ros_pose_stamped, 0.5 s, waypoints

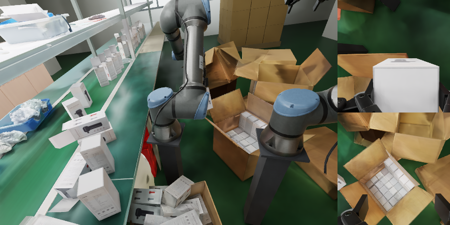R 377 -311 1176, 51 1 -86, 0 -100 -1, 88. L 538 128 675, -45 -11 -89, 69 59 -42, 75. Camera -566 5 1314, 76 29 -59, 26 -96 -13
right_pose: {position: {x: 0.3765, y: -0.3112, z: 1.1759}, orientation: {x: -0.965, y: 0.003, z: -0.263, w: 0.003}}
right_gripper: {position: 0.0876}
left_pose: {position: {x: 0.5381, y: 0.1283, z: 0.6748}, orientation: {x: -0.428, y: -0.871, z: 0.152, w: 0.185}}
left_gripper: {position: 0.0747}

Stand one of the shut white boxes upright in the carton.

left_pose: {position: {x: 0.5591, y: 0.0242, z: 0.5876}, orientation: {x: -0.399, y: -0.886, z: 0.160, w: 0.177}}
left_gripper: {position: 0.0752}
